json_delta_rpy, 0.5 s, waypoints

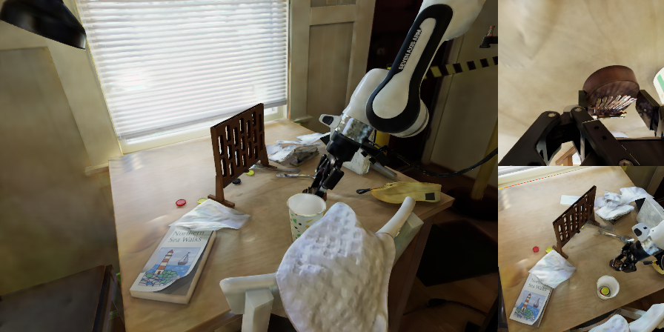R 509 160 65, 24 42 -87, -67 72 16, 52. Camera 169 731 501, 64 -60 -47, -71 -70 -6

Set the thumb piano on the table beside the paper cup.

{"arm": {"position": {"x": 7.6, "y": 15.1, "z": -39.8}, "rotation": {"roll": 1.3, "pitch": -2.4, "yaw": 1.8}, "grip": 0.14}}
